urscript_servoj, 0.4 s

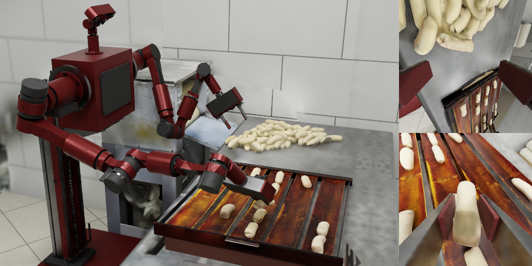R joints 163 -85 -64 -26 22 87 -84, 751 -242 124, 33 64 -70, 92 -38 8, 31. L joints -118 -116 87 -138 31 123 -63, 477 422 148, 59 0 -81, 81 -4 59, 92. Camera 1028 -1617 860, -32 88 -34, 94 34 0
servoj([2.8442, -1.4899, -1.1237, -0.4564, 0.3758, 1.5112, -1.4611]) # right
rq_move(170) # right
servoj([-2.0512, -2.0235, 1.5242, -2.4055, 0.5367, 2.1516, -1.0998]) # left
rq_move(1) # left

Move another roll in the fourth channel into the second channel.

servoj([2.8514, -1.2518, -1.3627, -0.3724, 0.7112, 1.8373, -1.7159]) # right
rq_move(176) # right
